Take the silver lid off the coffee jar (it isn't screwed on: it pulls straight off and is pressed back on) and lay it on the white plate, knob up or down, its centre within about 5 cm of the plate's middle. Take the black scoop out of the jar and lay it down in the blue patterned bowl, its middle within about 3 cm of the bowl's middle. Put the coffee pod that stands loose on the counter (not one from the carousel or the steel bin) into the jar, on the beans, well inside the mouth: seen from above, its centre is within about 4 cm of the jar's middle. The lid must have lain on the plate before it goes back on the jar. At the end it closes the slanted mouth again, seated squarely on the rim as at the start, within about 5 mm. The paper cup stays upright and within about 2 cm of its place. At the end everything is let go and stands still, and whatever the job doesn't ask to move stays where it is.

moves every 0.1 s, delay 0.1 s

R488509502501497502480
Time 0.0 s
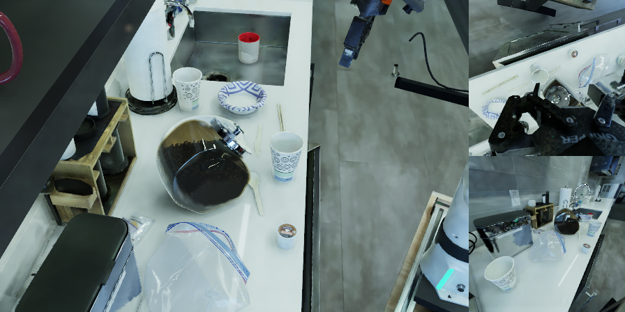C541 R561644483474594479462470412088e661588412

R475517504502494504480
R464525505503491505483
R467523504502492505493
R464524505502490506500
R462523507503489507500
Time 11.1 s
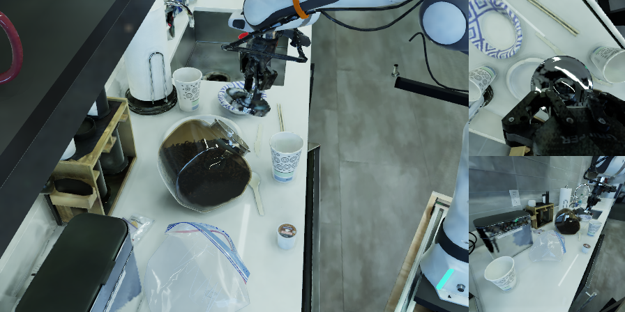C541 R510690524488599495551502414042e594588441

R465525519505498490490
R460527517506498489490
R466522515504499491490
R465524512505499491490
R463525510505499491490
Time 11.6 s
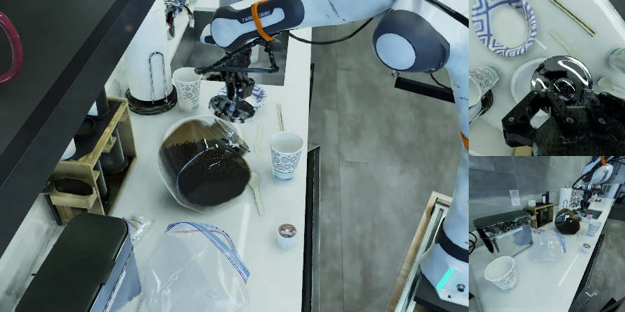C541 R499699528500600501553501415042e578598443

R460527508505499490490
R465522507504499492490
R464525505505499491490
R465528504506499489490
R464528502507499488490
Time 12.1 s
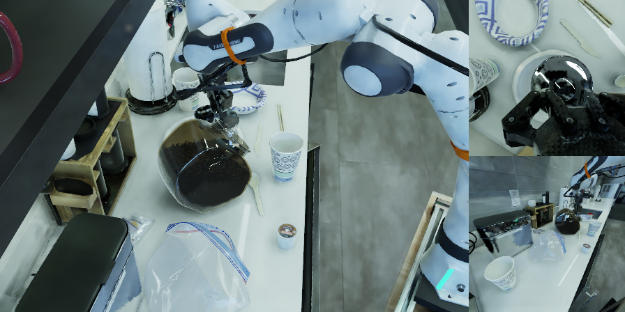C541 R488708528512599508555500417042e566610444

R470523502506499490490
R478525504504499494490
R486524505502499496490
R492521505
R495518504
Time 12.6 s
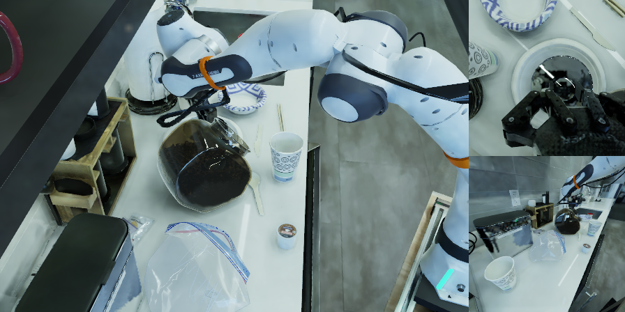C541 R481718528521597514557500418042e558621445

R495514504
R495512503500501500490
R494511503
R493511502
R493511502
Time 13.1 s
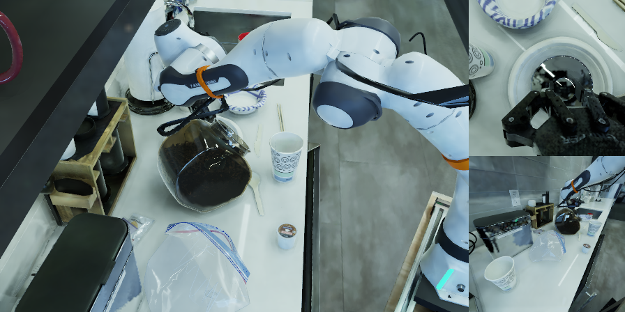C541 R482722528523596514556499417042e557624446

R493511502
R493509503
R493506503
R492504504
R493504503
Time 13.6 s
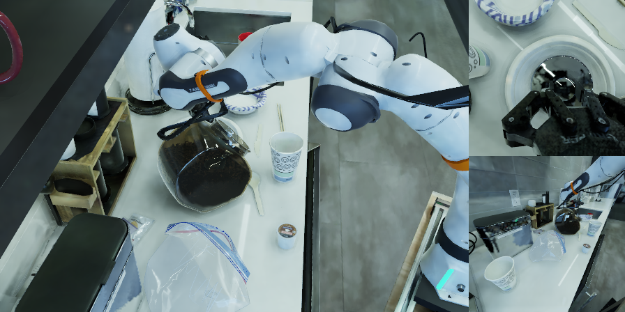C541 R482724528524596514556498417042e556625446

R493504503
R493504503
R494504503
R496504502
R497503501
R498503500
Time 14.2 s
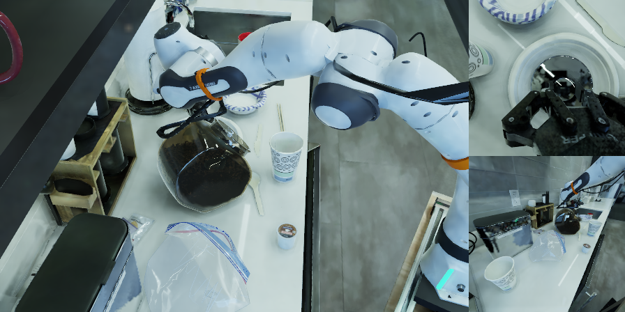C541 R480724529521597514556499417042e556626447

R499503500
R500503499
R500503499
R500503499
R500503499
R500503499
R500503499
R500503499
R500503499
R500502499500499499514
R500502499500499499514
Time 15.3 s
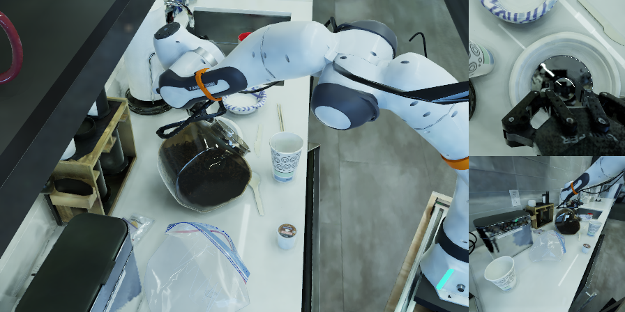C541 R480724529521597514556500417042e556626448

R501502499500500499514
R501501500500500500507
R500495502
R501494501
R502494501
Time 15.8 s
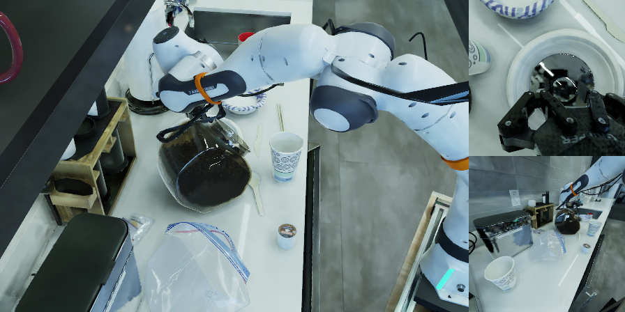C541 R480727529522597514557499418056e556627448

R502494501
R502494501
R501494500
R501494499
R501474497498500503500
R501453494496501506500
R514439489492502512500
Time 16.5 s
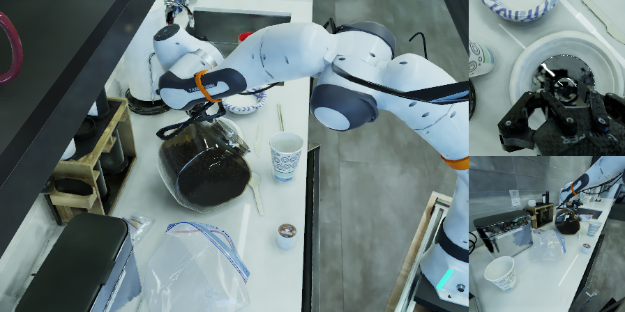C541 R479723530519597515556501417056e558623448

R530433481487502517500
R548436471483502520500
R559442462482501522500
R549463463486500517500
R549469453487499517500
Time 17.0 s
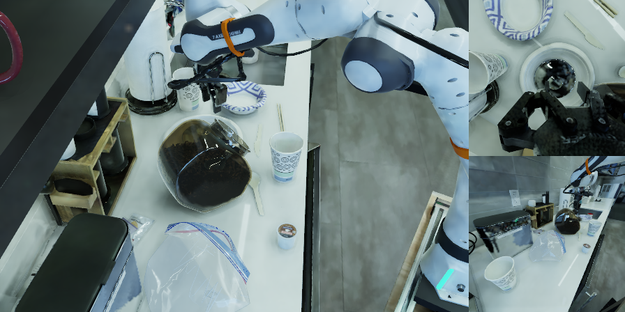C541 R489698528499600502551502414056e573603446

R548472446487499518500
R544475442488499518500
R541476441488499518500
R537476441489498518500
R527483451492498514500
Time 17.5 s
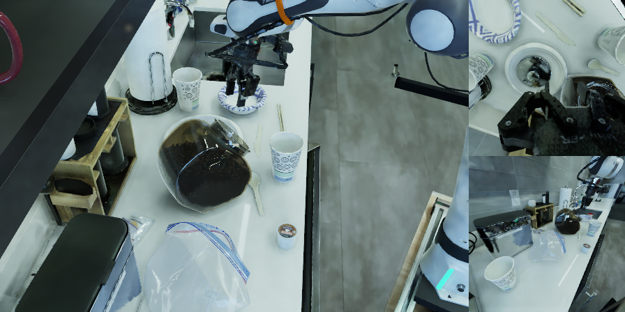C541 R503688515480597490549501413056e596587441

R522488452492498515500
R516493454492499515500
R513496456492499515500
R512497461493499513500
R507501467494499512500
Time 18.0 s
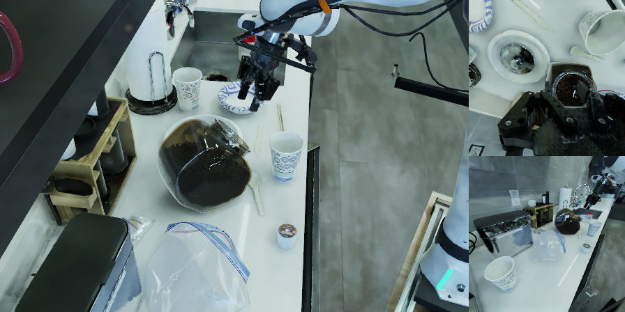C541 R509684502465592481547500412056e612581438

R502504472495499511500
R499507476495499510500
R498508480496499509500
R498508483497499508500
R498508485498499508500
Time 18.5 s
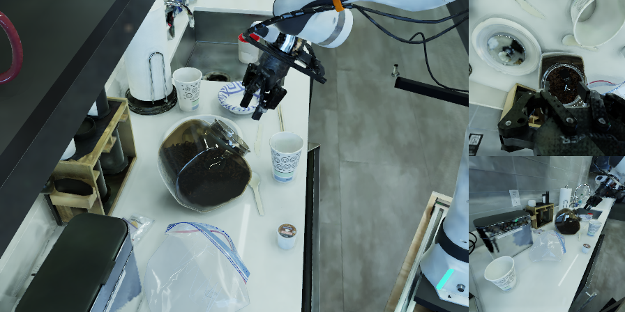C541 R509685496455586476546499411056e617580437

R498507485498498507500
R498506486498498507500
R499504489499498505500
R500502492499499504500
R501501494500499503500
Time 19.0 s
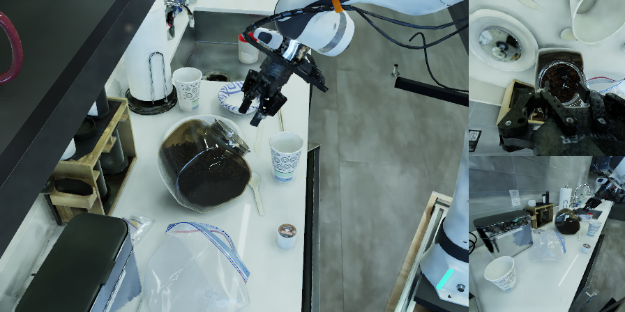C541 R508687493451583473546499411056e617580436

R501501494500499503500
R501501495501498503500
R501501495
R501501497
hold
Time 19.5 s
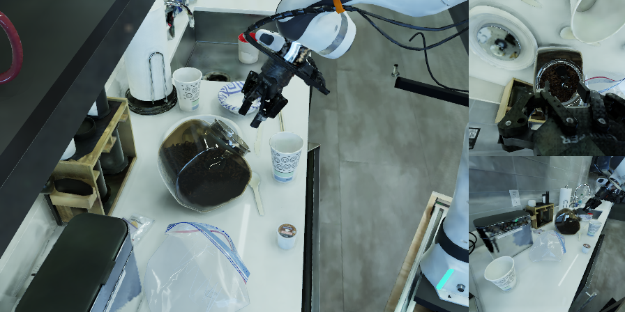C541 R508687492450582473547500412056e618580436

hold
hold
hold
hold
R493507495500493500484
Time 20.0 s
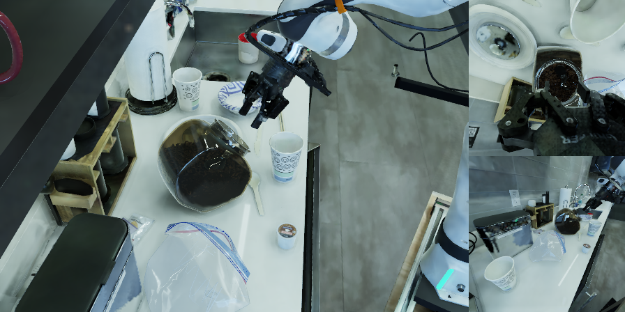C541 R508687492449582473548501412056e618580436

R488514489501485501484
R483521485502479500487
R479527485502476500500
R477529489502481499500
R478530493501486498500
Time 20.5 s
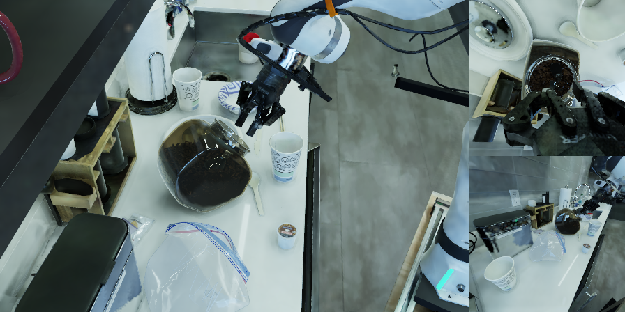C541 R504691485453581465565505424040e613581437

R481527495500491498500
R486520498499494498500
R488516498499496498500
R489513498499498498500
R489512497
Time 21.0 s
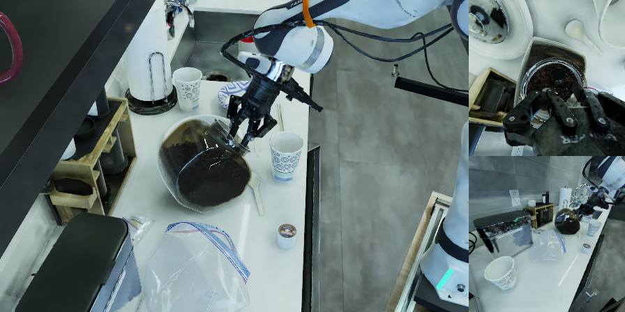C541 R501698484456582464570506428040e604583437

R490512496
R490513497
R490514498
R490514499
R491513500
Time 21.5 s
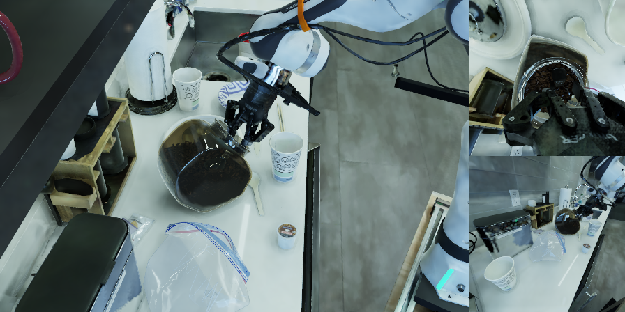C541 R499700482456581462570505429040e602584437

R492512501
R493510502
R494509502
R494508502
R495508501
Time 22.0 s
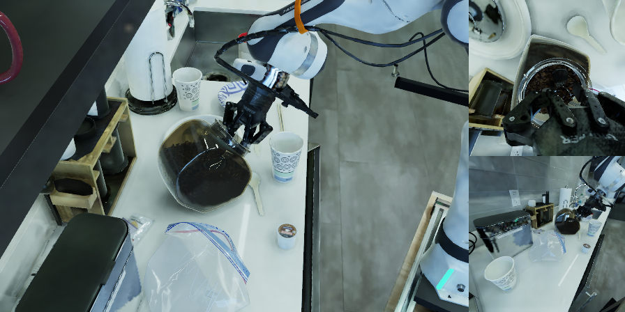C541 R499701482456581462570505429040e601584437

R495508501
R497506502
R499504502
R501501503
R502501502
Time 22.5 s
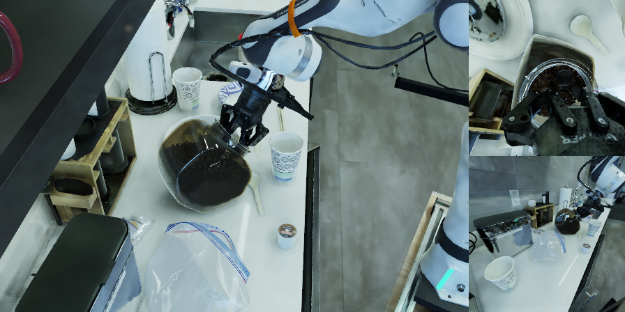C541 R497703482457582463571505429040e598585438

R503501501
R503501500
R503501500
R502501500
R502501499
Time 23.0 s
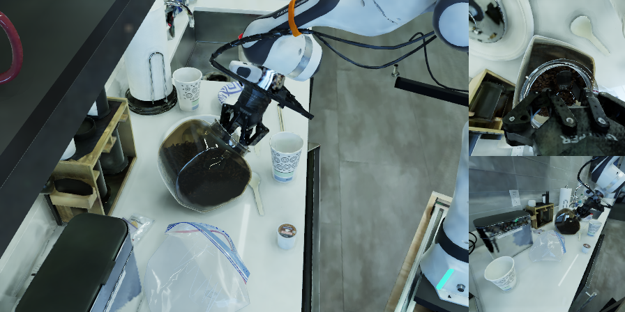C541 R497703482457582462570504429040e598585438

R502501499
R502501499
R502501499
R501501499500499500460
R501501499500499500460
R501501500500500500463
R501501500500500500473
R501501500501500500473
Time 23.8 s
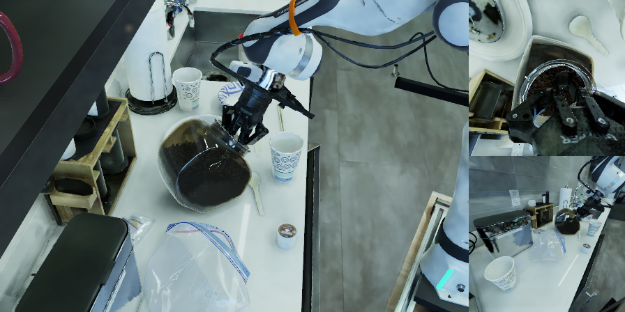C541 R497703482457582462570504429027e599585438

R501501500501500500473
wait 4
R505494505501506500490
R509486511501513500490
R518482521500520500490
R525478530500526500490
R533469534500524501490
R542463533498520501490
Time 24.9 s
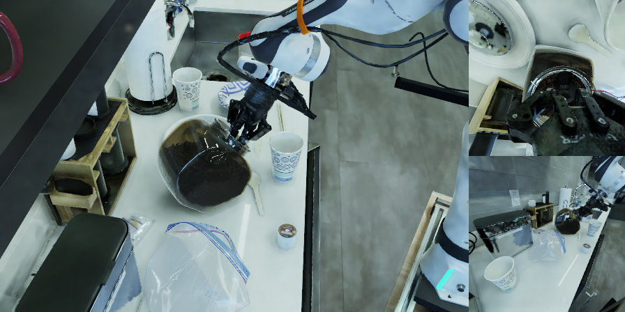C541 R501701490452583472556505417027e605583438

R549451529498514501490
R552442526497509502490
R537449513497505503490
R522460501496503504490
R510474492496502503490
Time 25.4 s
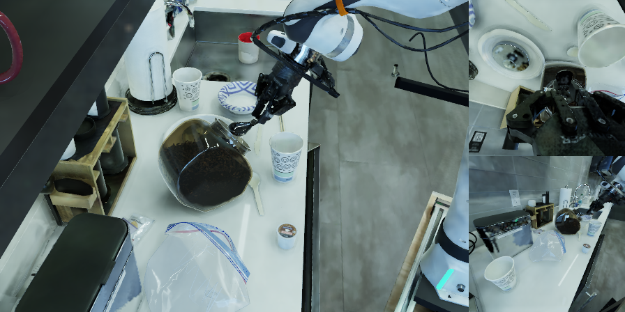C541 R517689502449583479547507412027e619580437

R503484489496501501490
R501488491496501500490
R500488492496501500490
R499487494497501501490
R499488496
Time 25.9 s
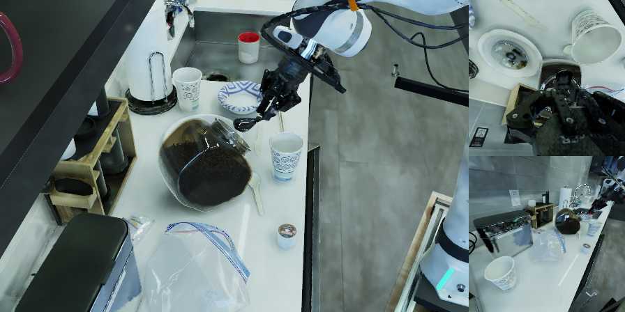C541 R518687499449583477546504411027e623580436

R499491498
R500496500
hold
R501503501
R500504501
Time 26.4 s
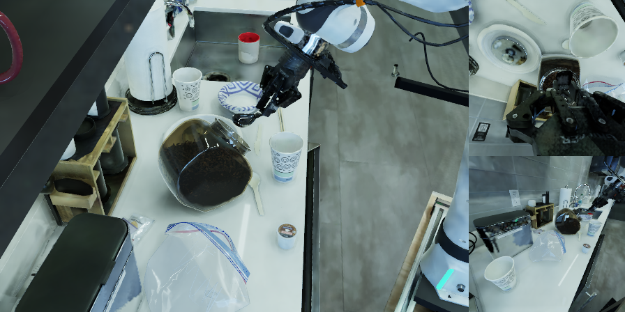C541 R518684499447582476546504411027e626580436

R500504501
R500503501
R500503502
R500502502
R500502502
R499502502
R499502502
R499501502
R499501502
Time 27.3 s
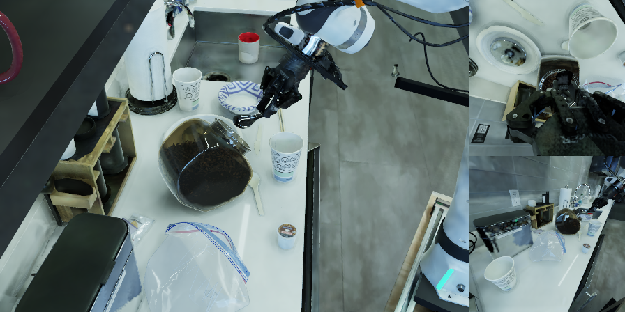C541 R518685498448582476546503411027e625580436

R499500502
R499499502
R499499502
R499499502
R500500517502505499490
R501501532502511497490
R502502536502513496490
R501506542501513495490
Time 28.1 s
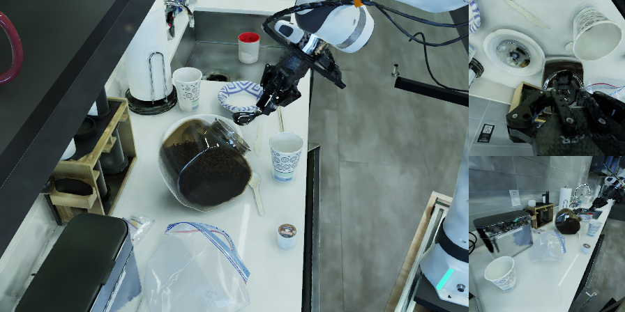C541 R518685504447583481541505409027e623580437

R499511545500512495490
R498515549500512495490
R497513539500510496490
R494515539499510497490
R492515541499510497490
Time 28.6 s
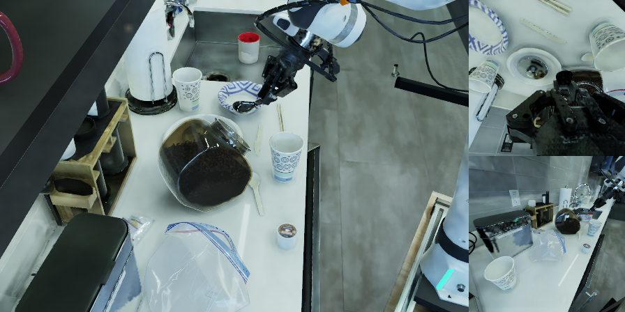C541 R519689519450586489532506405027e614581440

R492515546499510498490
R493512538498508498490
R493514539498508498490
R493514540498508499490
R492515545498509499490
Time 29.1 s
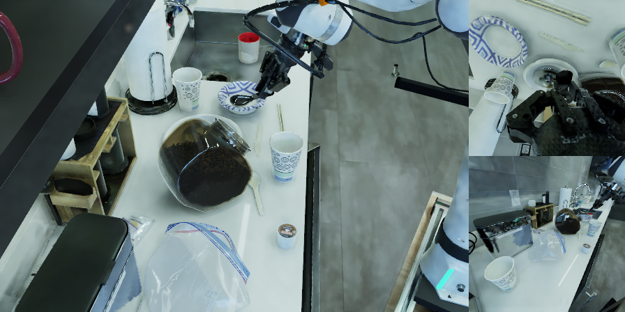C541 R517693533452588495523507403027e603585444

R494512535497507500490
R493513537497507499490
R493514540498507499490
R492515545498508499490
R492512536497507500490
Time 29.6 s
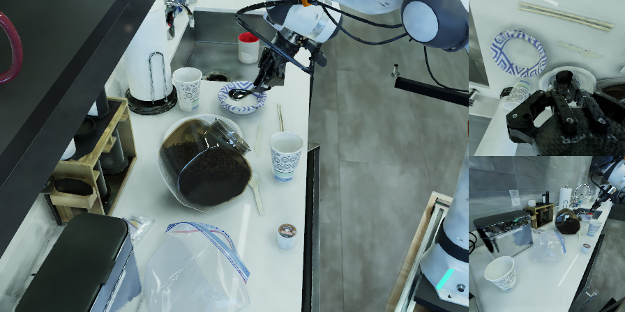C541 R517698547454589500516508402027e593591449

R492514537497508500490
R491515539497509500490
R490516544497511500490
R491513535497509500490
R491518536497512499490
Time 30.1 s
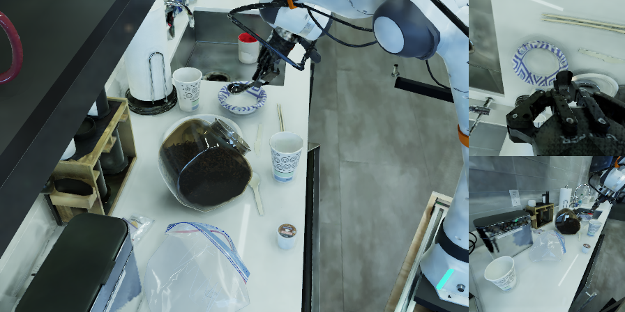C541 R516703561457590504509509401027e584598456

R490522536497514499490
R490523536498516499490
R491527528498513500490
R493528519499510501490
R494527512498507502490
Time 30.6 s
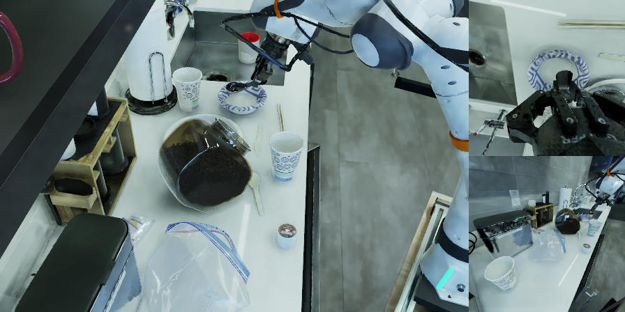C541 R515711570462592509499509400027e578606461

R495522508498506503490
R495517507498505503490
R495512506499505504490
R495510505499504504490
R496509504499504504490
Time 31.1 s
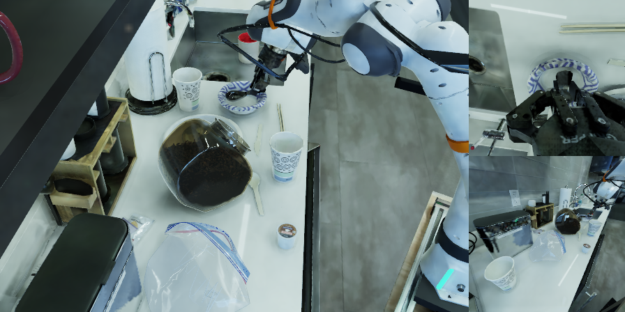C541 R515718571463593509497508400027e575610463

R496509504499503504490
R497510505499503504490
R497507505499503504490
R497505505499503504490
R496502504499502504490
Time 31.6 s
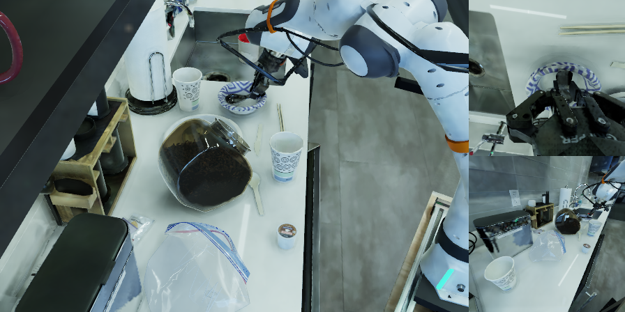C541 R515721571464593509496508400027e575612464

R496500504500502504490
R496500504500502504490
R497500503499502504490
R498500502499502503490
R499500502
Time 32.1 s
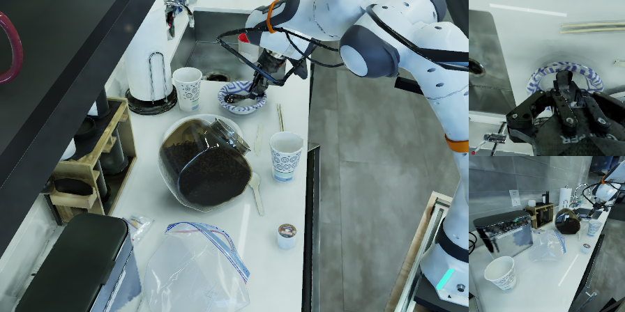C541 R514721572462592509494507400027e575612465

hold
hold
hold
hold
hold
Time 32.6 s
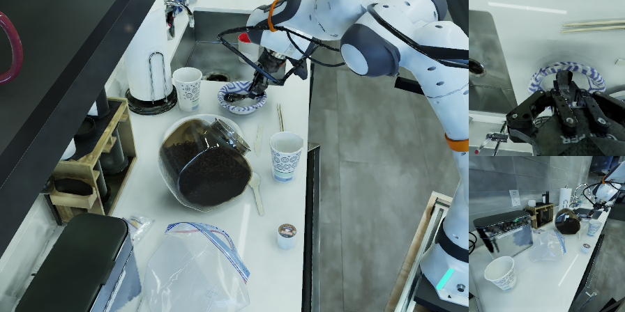C541 R513721573460591509493507400027e575612465

hold
hold
R501499499500500500519
R501499499500500500519
R501499499500500500519
R501500499500500500511
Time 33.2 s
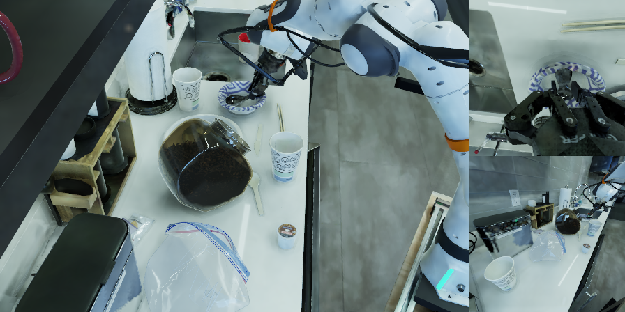C541 R513721573460591509493507400044e575612465

hold
hold
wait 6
R501483496500496499500
R502467494500492499500
R504456479500485497500
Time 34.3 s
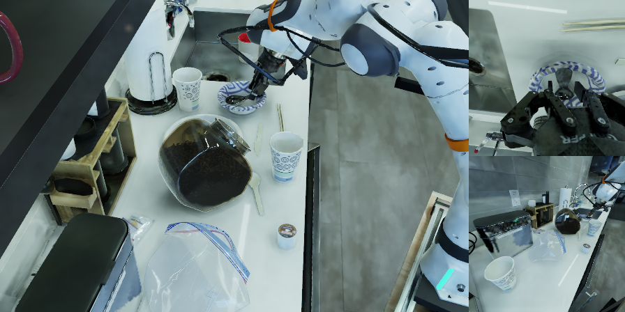C541 R513719573460591510495508400046e576610464

R507450463500479496500
R509455452499479496500
R512462445498481496500
R514470443498483496500
R514480454498488496500
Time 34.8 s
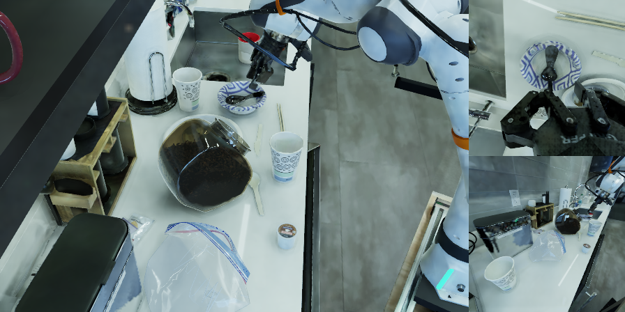C541 R513704561461592502518510402046e583601458

R515483454498489496500
R516483453498489496500
R516482450499488496500
R514484458499491497500
R514483456499491497500
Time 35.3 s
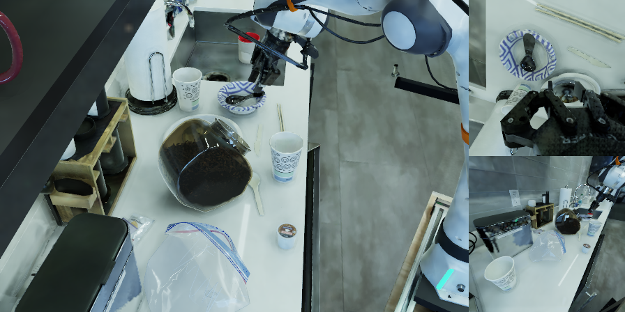C541 R514698547463593497531509405046e590593451

R516484455499491497500
R516484451499490496500
R514486461500492497500
R514486459500493497500
R515487458500493497500
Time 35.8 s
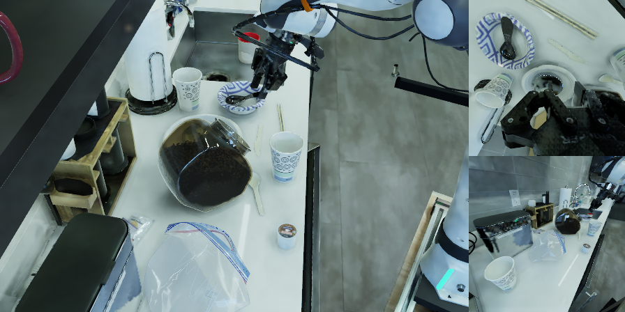C541 R516694532465593492542508410046e600586445

R515487453500493497500
R513489462500495498500
R512490461500495498500
R512491459501495498500
R512491454501494497500
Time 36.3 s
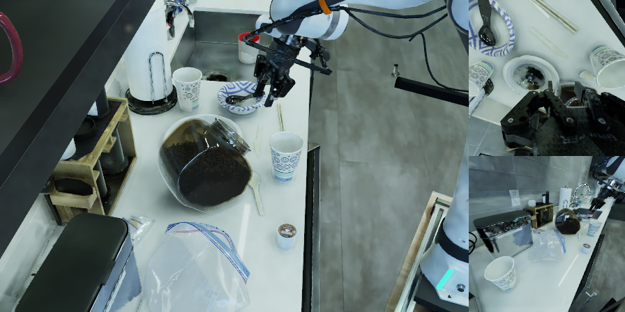C541 R519691517468594488552507415046e610582440

R510492462501496497500
R509492461501496498500
R510493460501496498500
R512495456502495498500
R510495464502496498500
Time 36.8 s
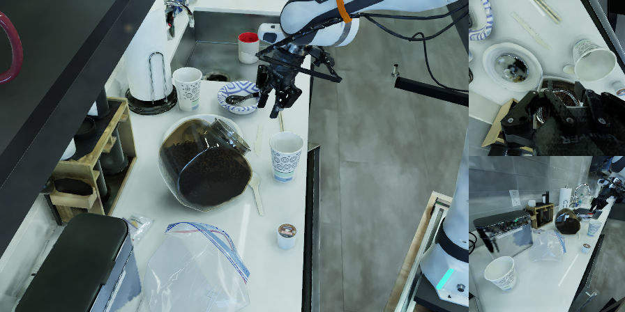C541 R521690502471594485561506421046e620580437

R510496463502496498500
R510497461501496498500
R511499457502495497500
R509499466502496498500
R509500465502496498500
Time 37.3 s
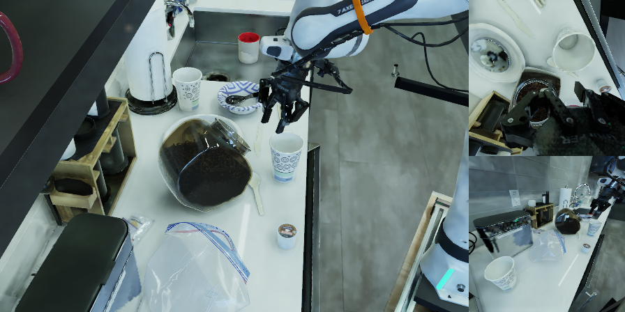C541 R523690486474595483568506427046e628579433

R510502463502495498500
R510504459502494497500
R508502467502496498500
R508504467502496498500
R509505466502495498500
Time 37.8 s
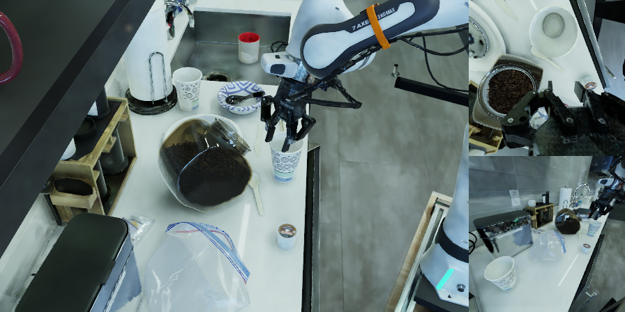C541 R525692472477595480575505434046e635580431

R509508461503494497500
R507506469503496498500
R507508468503495498500
R507509467503494498500
R508512463502492497500
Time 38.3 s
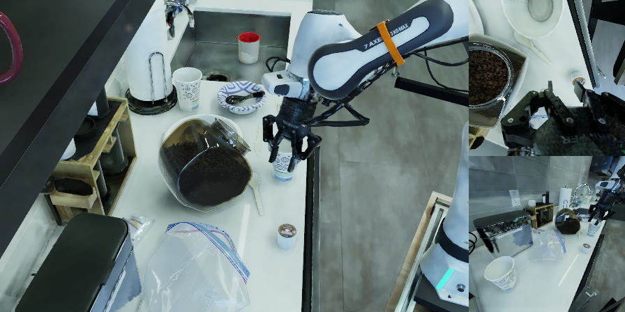C541 R528696458480596478582504443046e638580430

R506509471502494498500
R506512472503492498500
R505513474503492498500
R505514474503491498500
R504513477502491498500
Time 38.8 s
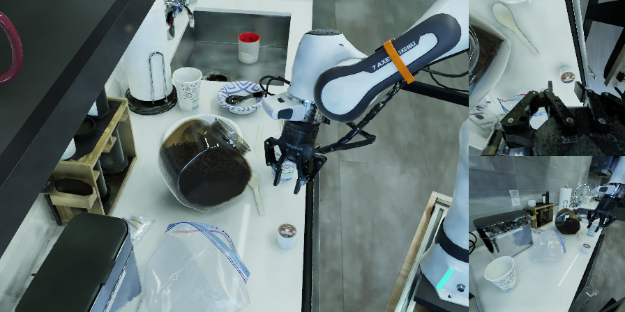C541 R530701445486596477588502453046e639580430

R503510484502493499500
R501510489502492499500
R500509493502492499500
R499510494502492499500
R497510496502493498500
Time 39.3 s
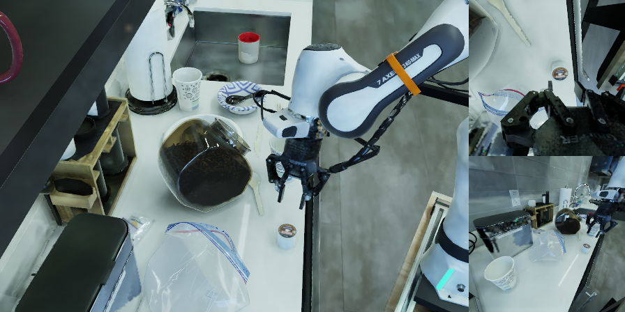C541 R532705438489596476593502463046e638580430

R497510496502494498500
R496510497501494498500
R496510497501494498500
R496509498501495498500
R495506500501498498500
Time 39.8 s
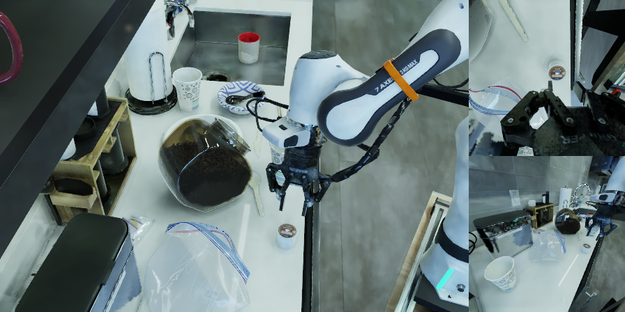C541 R533707436492597476596501471046e636580431

R494504502
R493502503
R493501504
R493501504
R493501503
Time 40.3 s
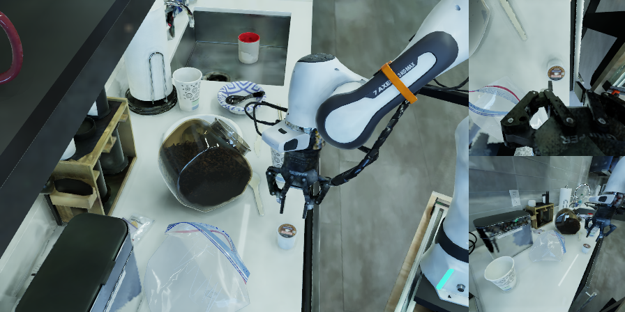C541 R532708435493597476596500472046e634579431

R495501503
R497501502
hold
hold
hold
